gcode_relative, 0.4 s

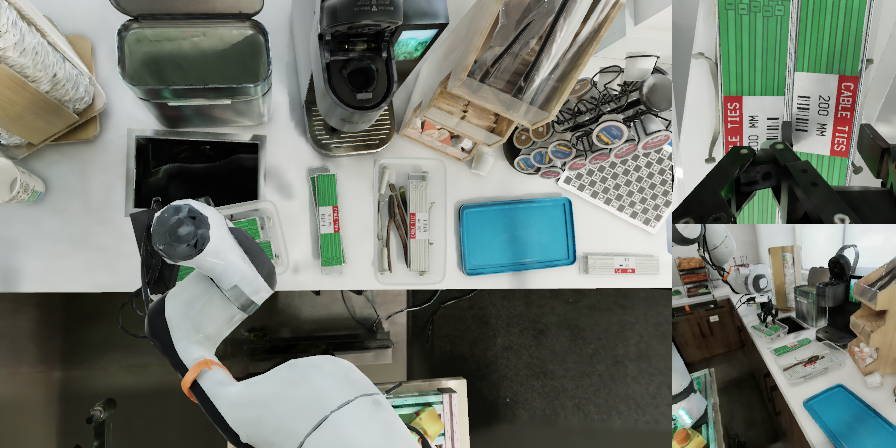R 476 311 54, 2 0 -100, 98 21 2, 53. Camera 447 205 891, 6 -16 -98, -2 -99 16

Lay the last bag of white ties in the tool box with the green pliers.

G91 G1 X-1.0 Y-14.9 Z35.5 A0.0 B0.0 C0.0 S53.7
